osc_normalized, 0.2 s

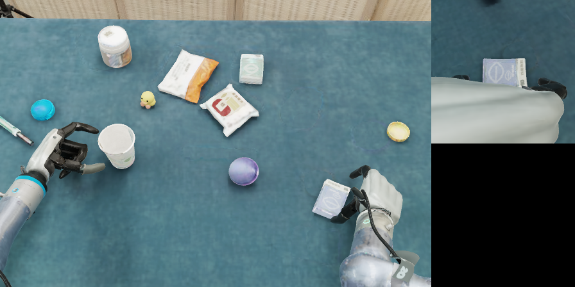R 359 -259 41, 25 52 -82, 90 -43 0, 97, tips -18 78 128, -32 161 126, -32 79 86, -47 75 75, -63 69 70. L 447 230 63, 27 -93 -26, 96 28 1, 74, tips 4 83 126, 20 146 138, 27 73 101, 42 72 88, 56 65 74. Camera -4 1 858, 51 -1 -86, 1 -100 2

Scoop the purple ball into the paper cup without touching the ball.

[0.001, -0.006, -0.051, 0.007, 0.000, -0.001, -0.85, 0.000, 0.000, 0.000, 0.000, 0.000, 0.000, 0.000, 0.000, 0.000, 0.000, 0.000, 0.000, 0.000, 0.000, 0.000, 0.017, -0.056, -0.016, 0.000, 0.001, -0.001, -0.41, 0.000, 0.000, 0.000, 0.000, 0.000, 0.000, 0.000, 0.000, 0.000, 0.000, 0.000, 0.000, 0.000, 0.000, 0.000]
